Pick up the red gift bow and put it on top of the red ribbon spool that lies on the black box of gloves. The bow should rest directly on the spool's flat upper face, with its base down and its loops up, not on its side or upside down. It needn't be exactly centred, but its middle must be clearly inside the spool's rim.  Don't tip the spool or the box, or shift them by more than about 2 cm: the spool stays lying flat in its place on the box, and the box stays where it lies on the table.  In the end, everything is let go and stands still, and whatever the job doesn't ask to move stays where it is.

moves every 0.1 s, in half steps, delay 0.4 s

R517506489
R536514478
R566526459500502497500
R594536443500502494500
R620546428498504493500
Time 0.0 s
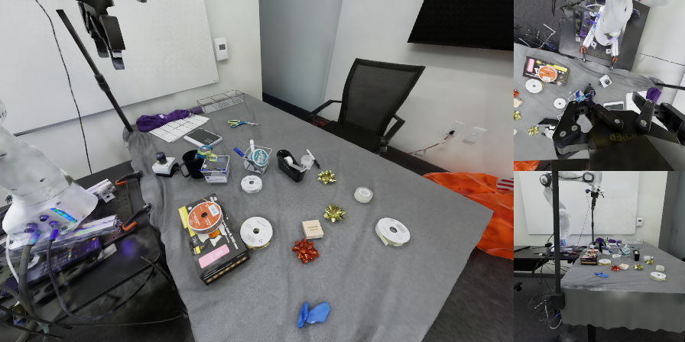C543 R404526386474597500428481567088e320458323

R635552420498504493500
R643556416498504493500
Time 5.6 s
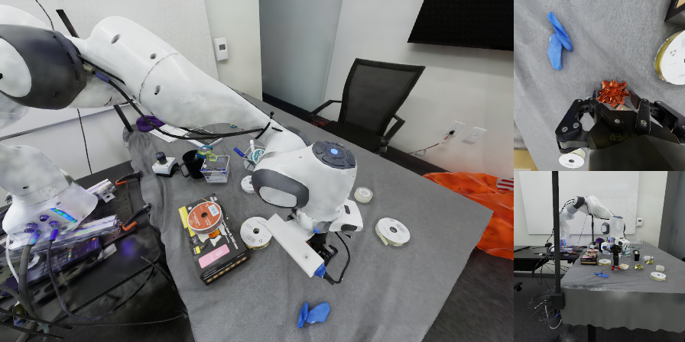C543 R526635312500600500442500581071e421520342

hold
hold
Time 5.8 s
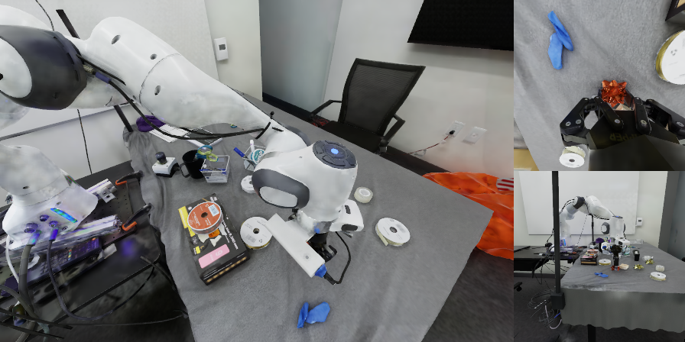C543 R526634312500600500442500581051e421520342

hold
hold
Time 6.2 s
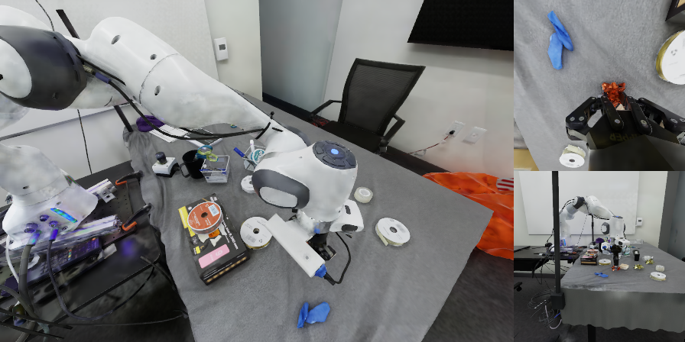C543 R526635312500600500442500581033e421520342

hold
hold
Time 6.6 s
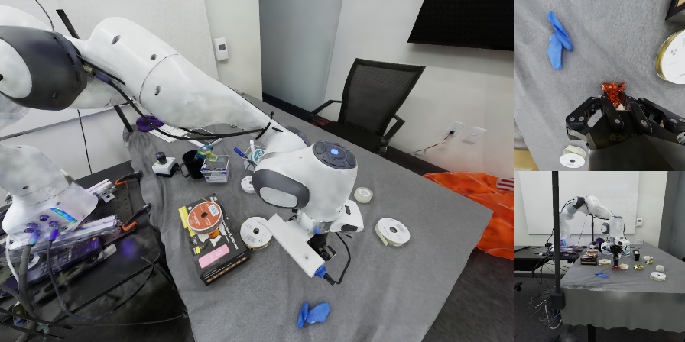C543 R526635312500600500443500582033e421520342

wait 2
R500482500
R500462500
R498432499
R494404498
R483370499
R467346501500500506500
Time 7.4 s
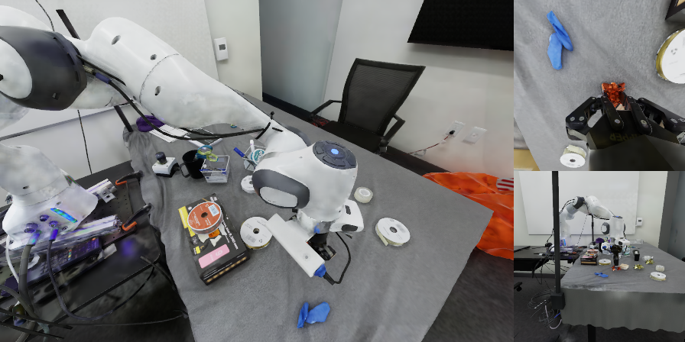C543 R527634312500600500443500582033e421520342

R431342510499500507500
R399346517499498510500
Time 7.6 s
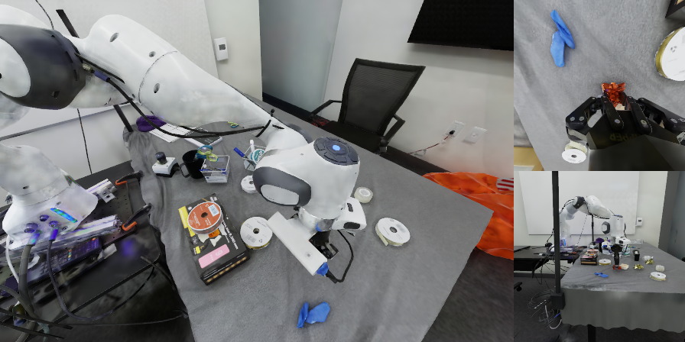C543 R528632312502600500443501582033e421519342

R355378530498498512500
R323408540498498512500
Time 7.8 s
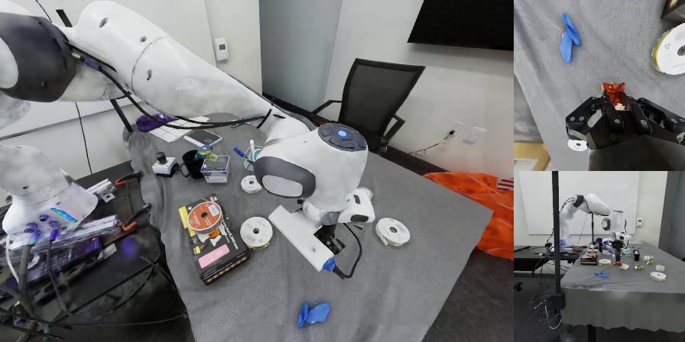C543 R531624312504600501443502582033e420515342

R300444546499498510500
R290468548499498507500
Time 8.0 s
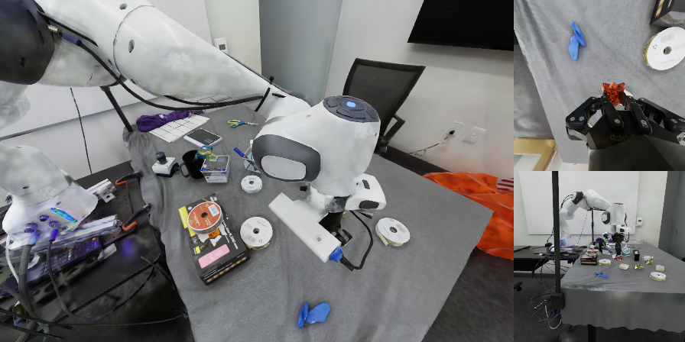C543 R530610312505600501443502582032e417506343

R286484547499496504500
R284488546
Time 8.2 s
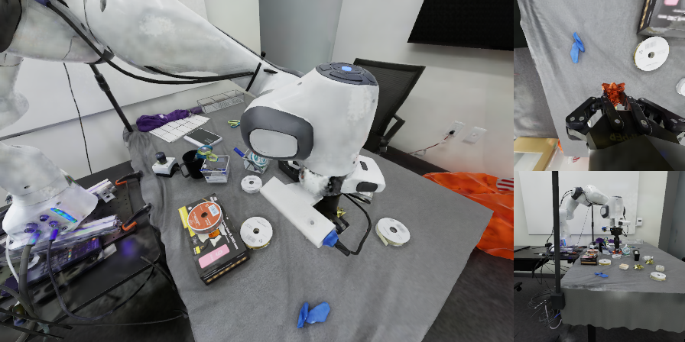C543 R523602314503600501443501582032e412496346

R287488546
R290488548
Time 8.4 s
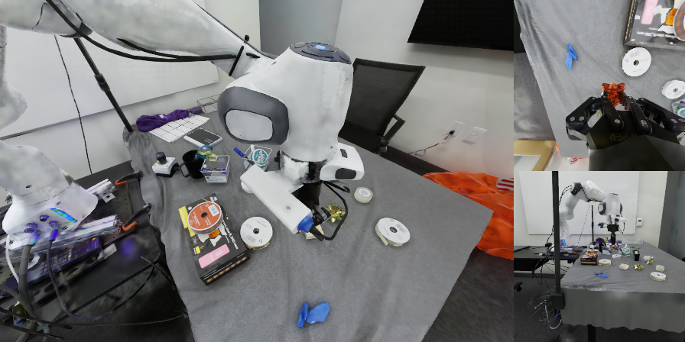C543 R515600316502600500444501583032e408488348

R298490548
R307494547
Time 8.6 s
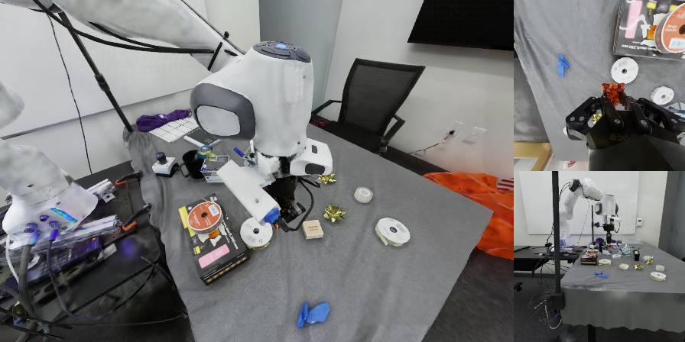C543 R500601320501600500443501582032e399478350

R326498542
R344500539
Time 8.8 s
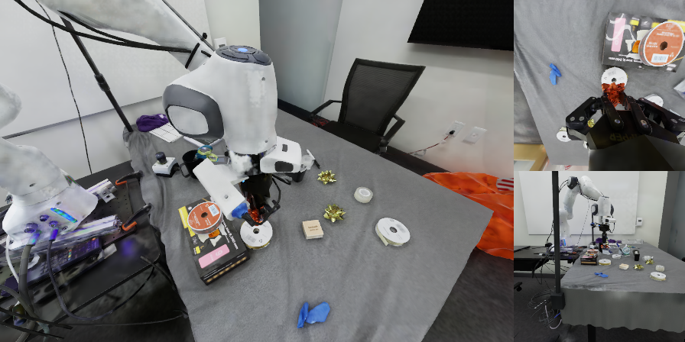C543 R491601322500600499443501582032e394473351

R374500532
R396500528
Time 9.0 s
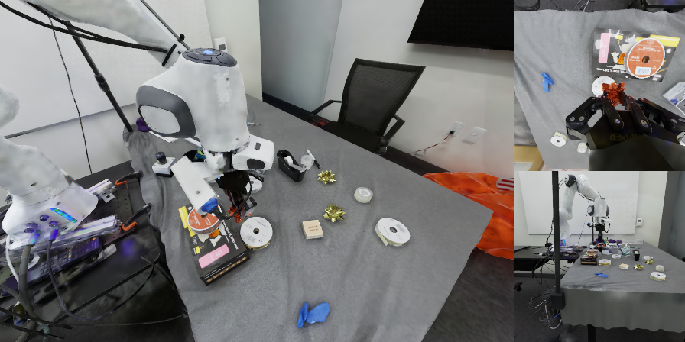C543 R476602326500600499443501582032e385466350

R426494519
R451490511
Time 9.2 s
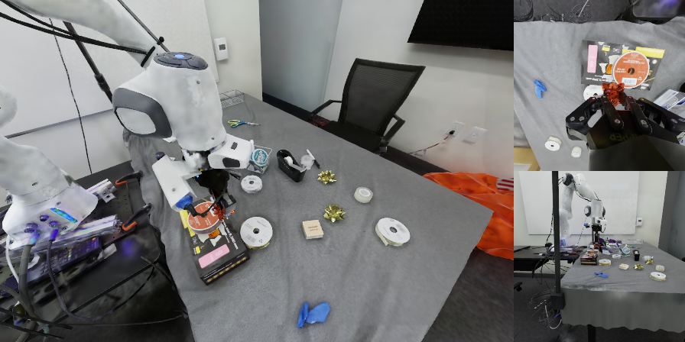C543 R466603328499600499443501582032e379462349

R468488507
R476488504
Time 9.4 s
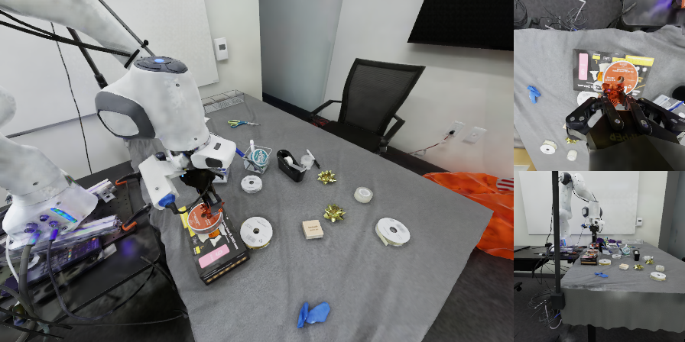C543 R461604330499600499443500582032e375461348

R477488502
R477488502
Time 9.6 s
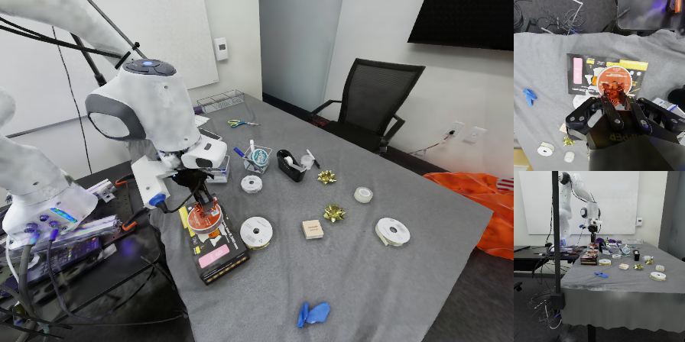C543 R456605331499600499443500582032e373460347

R481490505
R486490504
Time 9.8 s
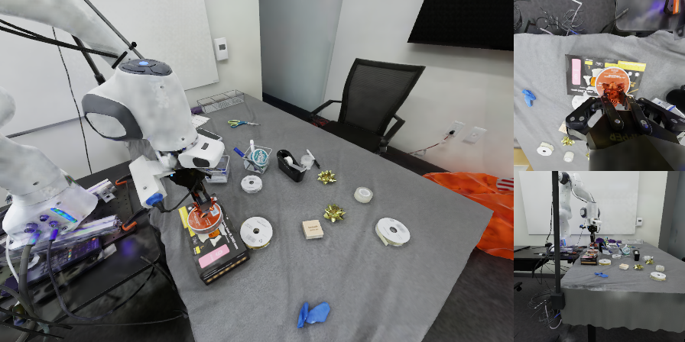C543 R456604331500600500443500582032e372459346

R492494504
hold
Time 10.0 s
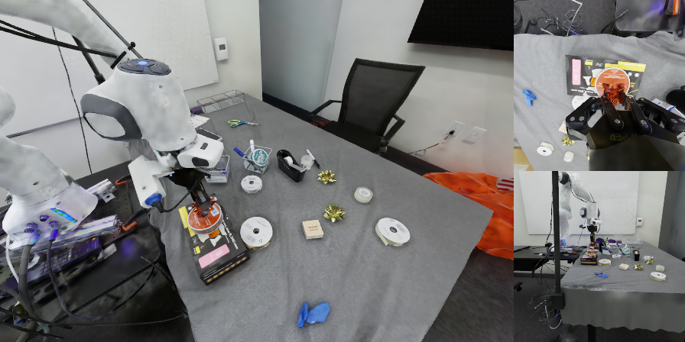C543 R455604331500600499442500582032e371459346

hold
R504504498
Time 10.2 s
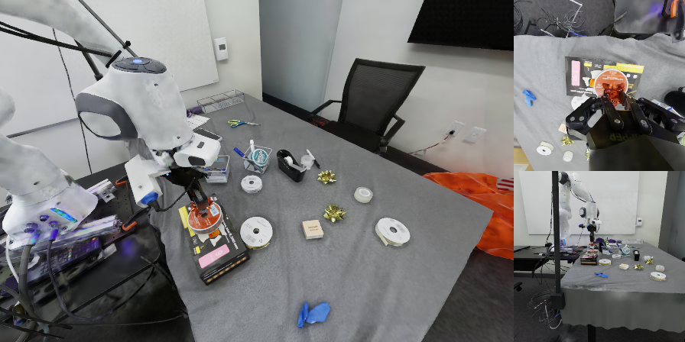C543 R454604331500600500442500582032e370458345

R505504497
R505504497
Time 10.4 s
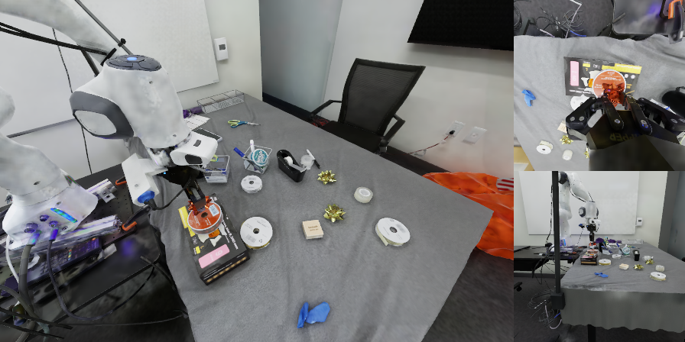C543 R452603332501600500442500581032e368458345

R505504497
R505504497
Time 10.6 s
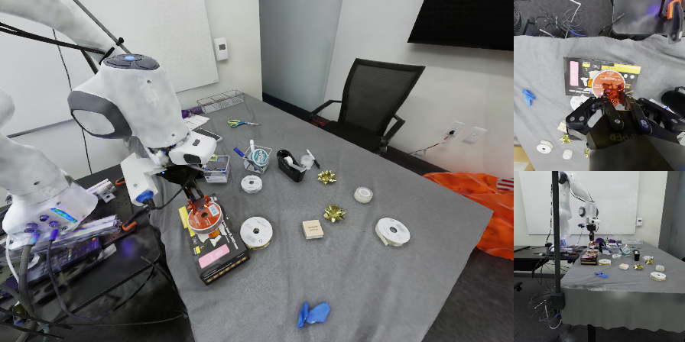C543 R452603332501600500442500581032e368457344

R505504497
R505504497
R505504497
R505518497
R507530495
R505540497
R504546501
R506540502
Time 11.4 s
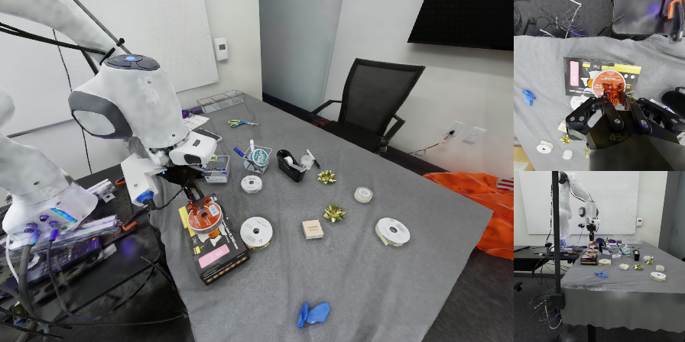C543 R453603332501600500442500581032e368458345

R504534501
R504520501
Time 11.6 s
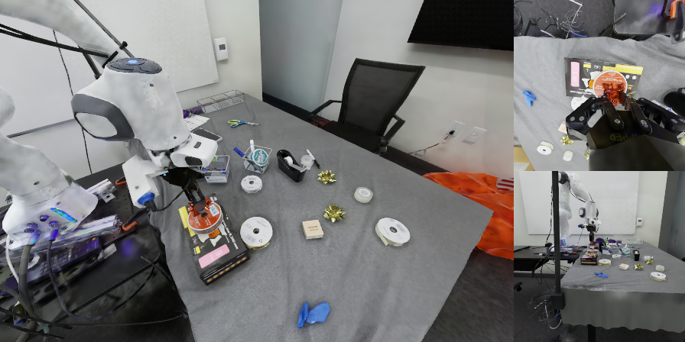C543 R453605331501600499443501582032e370458345

R504510501
R504504501
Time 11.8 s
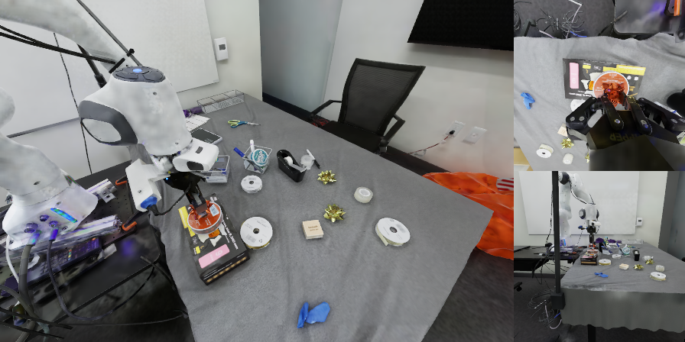C543 R453608331500600499443501582032e372459347

R503500503
R502500504
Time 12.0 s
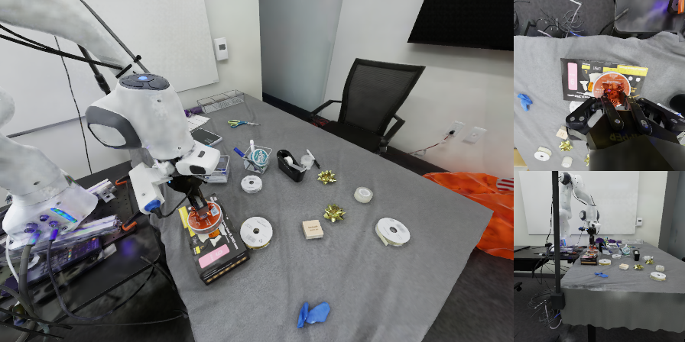C543 R453611331500600498443502582032e375461348

hold
hold
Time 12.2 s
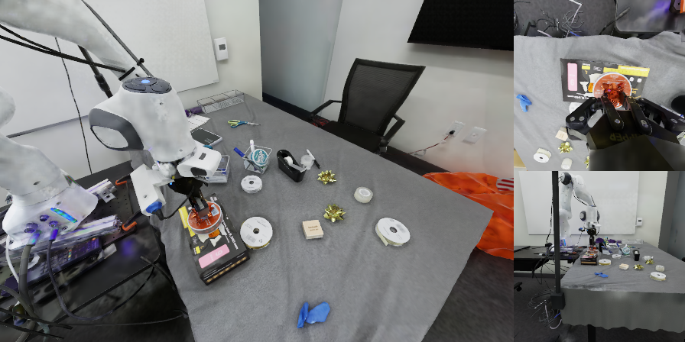C543 R453611331500600498443502582032e376461349

R500500503502500501540
R499498502502500501540
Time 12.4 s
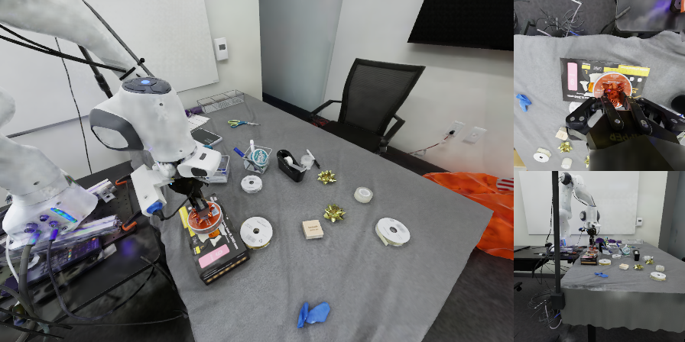C543 R453611331500600498443501582032e376461349

R500498500502500501540
R499500502502500501540
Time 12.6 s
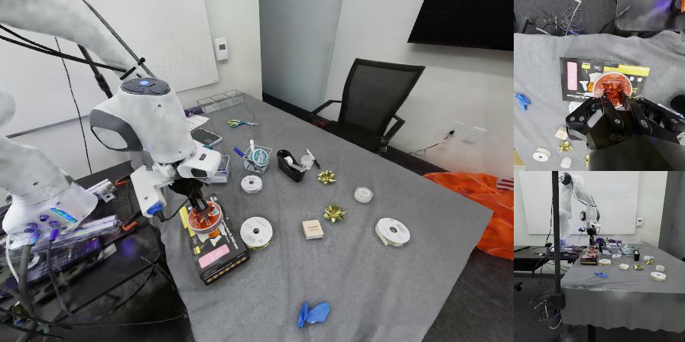C543 R453611331500600499442501582032e376461348

R497500500500500503535
R497500500500500503526
